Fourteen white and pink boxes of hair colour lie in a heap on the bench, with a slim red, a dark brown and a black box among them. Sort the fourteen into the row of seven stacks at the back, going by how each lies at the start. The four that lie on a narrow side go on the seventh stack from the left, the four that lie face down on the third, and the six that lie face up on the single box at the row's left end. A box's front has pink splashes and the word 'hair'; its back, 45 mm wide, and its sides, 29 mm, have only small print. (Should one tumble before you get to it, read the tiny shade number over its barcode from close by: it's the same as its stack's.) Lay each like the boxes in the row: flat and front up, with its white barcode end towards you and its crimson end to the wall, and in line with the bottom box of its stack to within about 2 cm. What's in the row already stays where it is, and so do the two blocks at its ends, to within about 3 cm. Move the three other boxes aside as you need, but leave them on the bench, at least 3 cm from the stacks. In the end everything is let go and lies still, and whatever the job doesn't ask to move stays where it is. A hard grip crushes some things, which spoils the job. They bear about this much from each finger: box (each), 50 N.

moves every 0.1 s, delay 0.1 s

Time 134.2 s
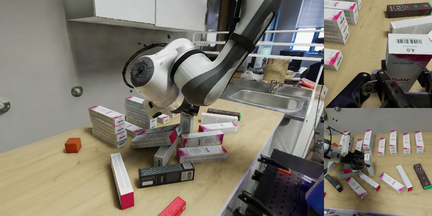C520 R526564410544556570585500447046e583444342

R500493501
R500487501
R497471503500502503490
R494457505499504507490
R487445508497513518490
R481439512495520528490
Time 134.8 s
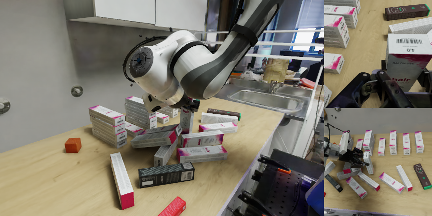C520 R525558409544558568582504444046e587443342

R475440516494527536490
R471445520494531541490
R463456524494532544490
R456466527495533545490
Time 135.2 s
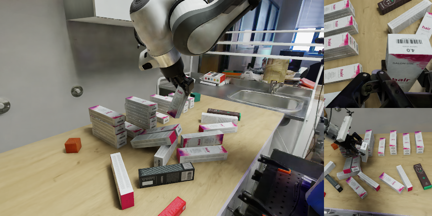C520 R519541412537577552560523423046e598439342

R450476529495534544490
R446482531495535544490
R443490533495535543490
R442495535495535543490
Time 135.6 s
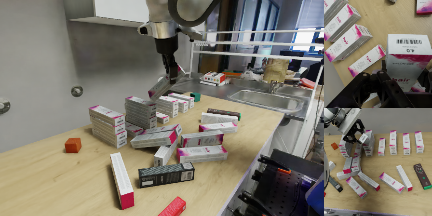C520 R506532418513592536516534407046e603438343

R443506536494535543490
R444515536494535543490
R452530532494534541490
R460542528494533539490
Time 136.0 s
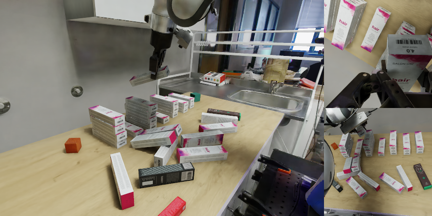C520 R490531426481593530469523408046e601439346

R471549521495527532490
R478552517496522526490
R486544512498514516490
R491535510499509509490
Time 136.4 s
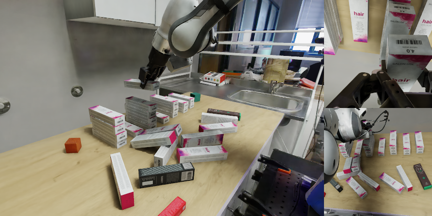C520 R482544431460586533441503420046e594442350

R494520508500504505490
R496509508501502503490
R497503507
R498501506
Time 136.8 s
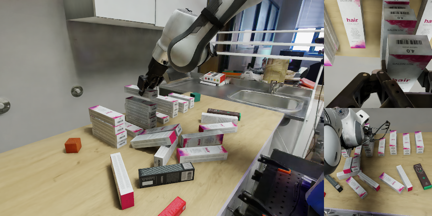C520 R481551432457584534436499423046e589444352

R498502505
R498502505
R498503504
R499503503
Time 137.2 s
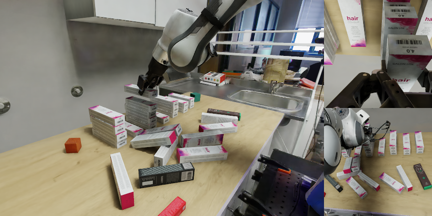C520 R480550432457583534436498423046e589444352

R499503502
R499501502
hold
R500499502
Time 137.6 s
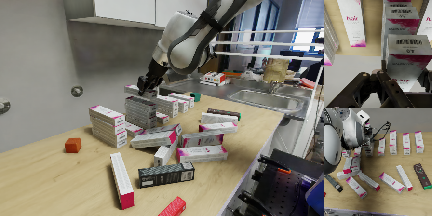C520 R480551432456583535436498423046e588444352

R500498502
R499498501
R499499501
hold
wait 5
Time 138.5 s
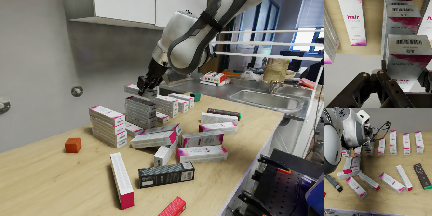C520 R480551433456583535436499423046e588444353

R498505501
R497510502499501498490
R496515502
R496519502
R497519501
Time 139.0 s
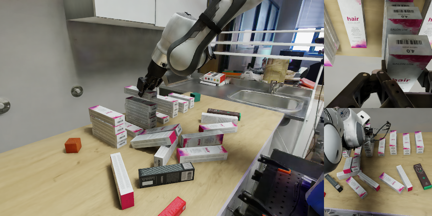C520 R480553433457583535436499423046e587445353

R497517501
R497512501
R497508501
R498504500
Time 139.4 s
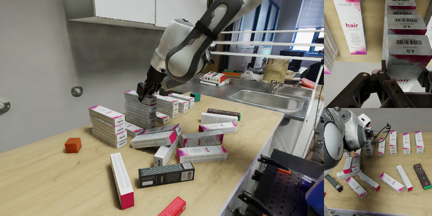C520 R480558434458584535436500424046e584447354

R499503500
R499503500500500500519
R499503500500500500519
R499503500500500500519
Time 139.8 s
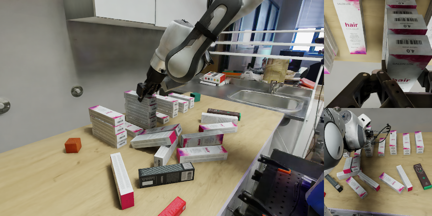C520 R479558434458584535436500423049e583447355

R499502499500500500513
hold
hold
hold
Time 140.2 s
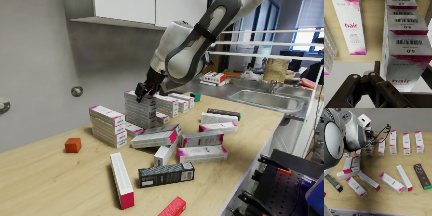C520 R479559434458584535436500423065e583447355

hold
hold
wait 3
R503493499
R505486497
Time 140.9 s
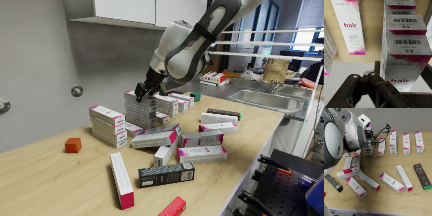C520 R479559434458584535436500423065e583447354

R510472492
R516459486
R533464469498495496500
R550473452496491493500
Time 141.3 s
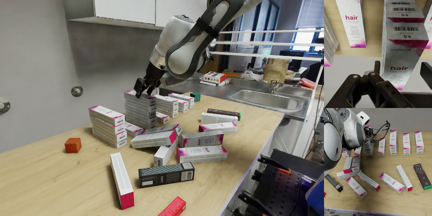C520 R479553434457583536436500423065e586445353

R568490433495482486500
R579502420493474481500
R584510412492468478500
R585513409491465477500
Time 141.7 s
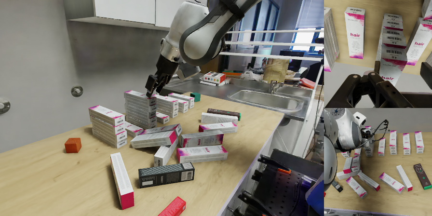C520 R493550420464589527449505414065e601439347

R583517408491464477500
R582519409491463477500
R578525414491464478500
R574529419491465479500
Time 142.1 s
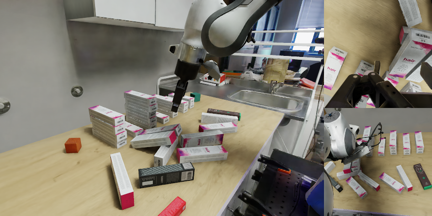C520 R514556396482598510481507402065e616436340

R563534433493471484500
R553538445495477488500
R538534463497485493500
R526529477498490496500
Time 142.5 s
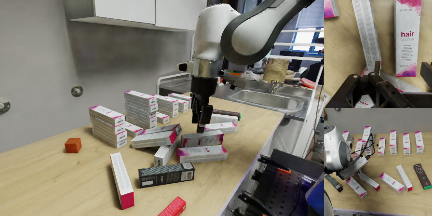C520 R531567378498600500508500400065e623436337

R514517488500494499500
R507509494500496500500
R504504496500497500500
R503502497500497500500
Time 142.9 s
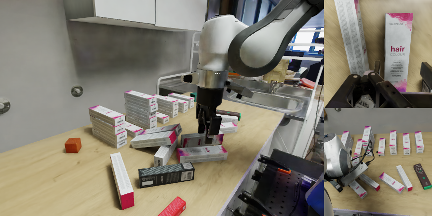C520 R535572374500600499512499401065e622436338

R503501497500497500500
R503501497500497500500
R503501497
R503501498
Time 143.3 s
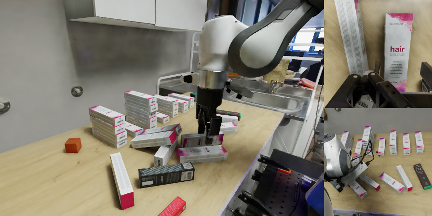C520 R535573374501600499513499401065e622436338

R503500499
R502499500
R502499501
R501498501
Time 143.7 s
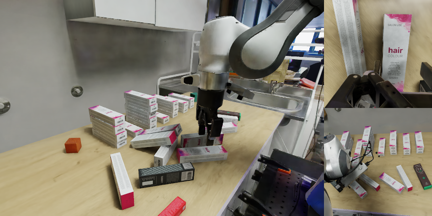C520 R535573373501600499515499401065e622436337

R501498501
R501498500
hold
hold
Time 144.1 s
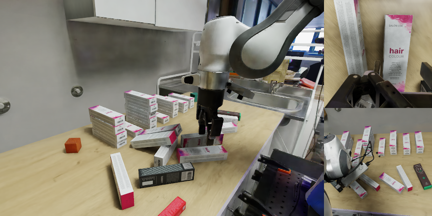C520 R535573374501600499514499401065e622436337

hold
hold
hold
hold
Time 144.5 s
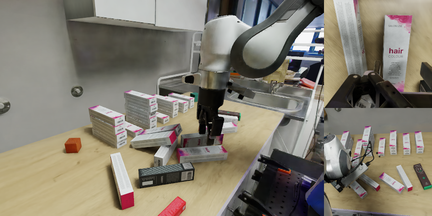C520 R536573374500600499514499401065e623436337

hold
R499506500
R498512500
R498519501
R497525501
R497528502
R497529502
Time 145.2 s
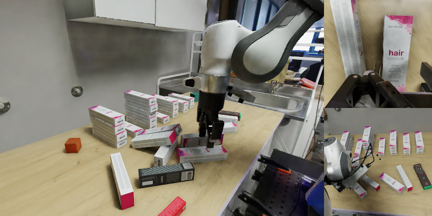C520 R536576373500600500514500401065e620436338

R496528502
R496527502
R497524502
R497522502
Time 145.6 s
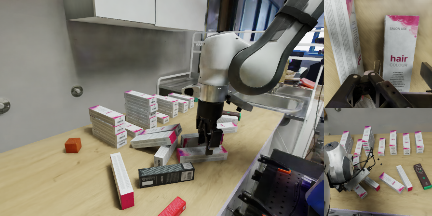C520 R536583374500600499514499401065e613436340

R497517501
R497513501
R497509501500499500460
R496506501500499500460
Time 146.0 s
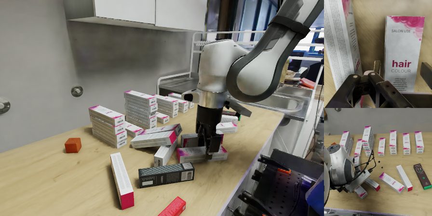C520 R536586374500600499514499401063e609437341

R496505501500500500460
R497505501500500500460
R497505500500500500460
R497505500500500500460
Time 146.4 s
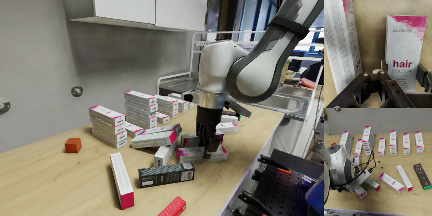C520 R536587374500600499515499401044e609437341

R497505500500500500460
R497505500
R497505500
R497505500
R497505500
R500499500
R503493499
R510475498500501500490
R518457496
R517431498500507500490
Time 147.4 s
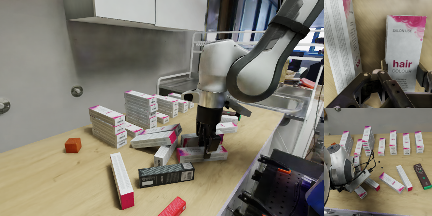C520 R536585374500600499515499401044e612437340

R514411500501511500490
R487412508502516501490
R462420516502520501490
R437439524502523499490
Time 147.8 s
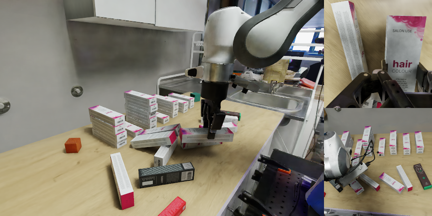C520 R536565374498600498505498400044e628436335

R420458528500524497490
R408474531499525495490
R400485533499526494490
R396492534498526494490
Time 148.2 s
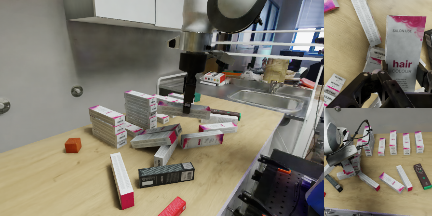C520 R515548380494600500483499401044e621436336

R394494535498526494490
R394495535498526495490
R394494535498526495490
R396496534498525495490
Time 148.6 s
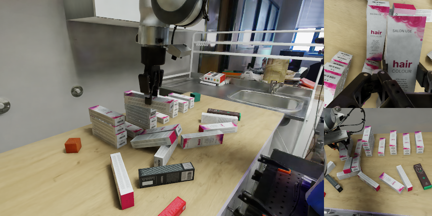C520 R487545389496600500461499408044e595441344

R397497534499524496490
R408507530499519496490
R418517527499514496490
R441524519499509496490
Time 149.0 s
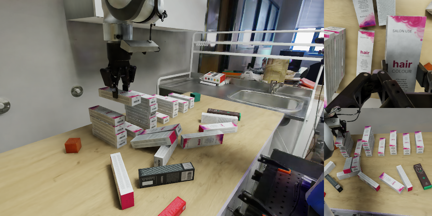C520 R461544397497600500443498418044e573453351

R460526514499507497490
R477518508499505497490
R488507504499504498490
R494498502499503498490
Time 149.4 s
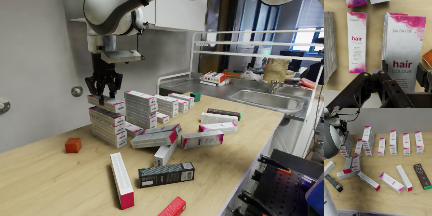C520 R449552401498600500440499420044e560464355

R497495500500503498490
R499495499500503498490
R500498499500503498490
R500500500500503498490
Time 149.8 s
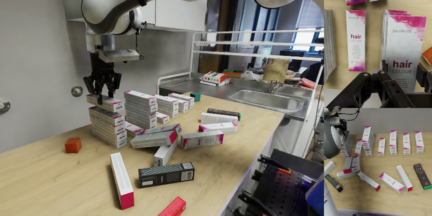C520 R448551401498600500439498421044e559466356

hold
R499502502
R499502502
hold
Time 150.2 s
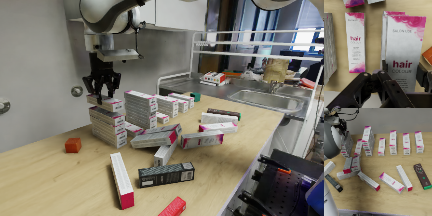C520 R448551401499600499437499422044e559467356

hold
R501498501
R502498501
R502499501
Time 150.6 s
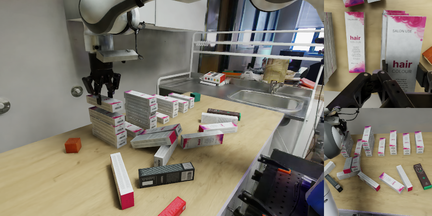C520 R448552401499600499437499422044e558467356

R502499500
hold
hold
hold
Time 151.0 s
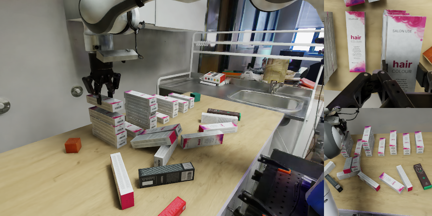C520 R448551401500600500438499422044e558467356

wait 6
R503503499
R503508498
R504512498499500499490
R503515499
R501515500
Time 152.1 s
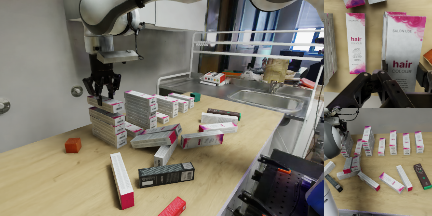C520 R449553401501600499438500422044e558467356

R499515500
R497514501
R495512502
R494510502
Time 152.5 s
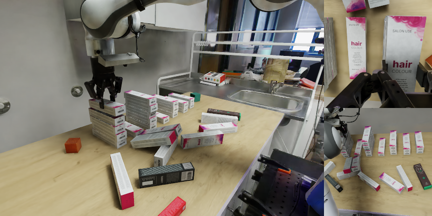C520 R450555400502600498438500422044e558467356

R494509503
R494508503501500502521
R494508503501500502521
R494507503501500502521
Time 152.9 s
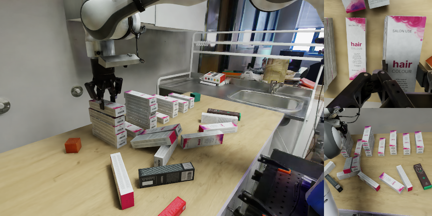C520 R450556400502600499438500422047e558467356

R495507502500500502515
R497506502500500501506
R498504501
hold
